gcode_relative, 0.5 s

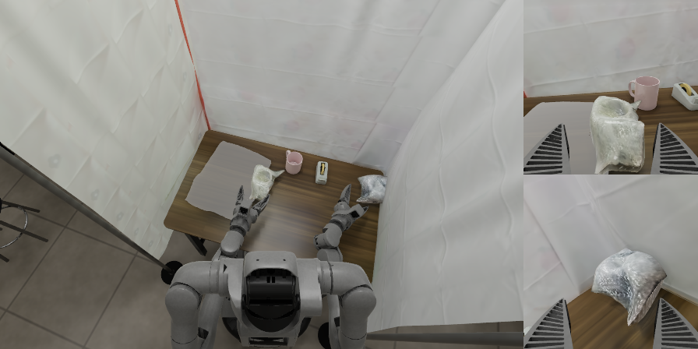R 433 -419 109, 73 -57 -38, -68 -62 -38, 119. L 434 58 148, 88 -26 -39, -31 -95 -6, 119. Camera -136 22 1375, 48 0 -88, 1 -100 0

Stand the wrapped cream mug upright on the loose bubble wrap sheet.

T1 G91 G1 X0.0 Y0.0 Z0.0 A0.0 B0.0 C0.0 S119.8
T2 G91 G1 X9.9 Y-7.7 Z-24.9 A0.9 B3.0 C0.0 S118.8
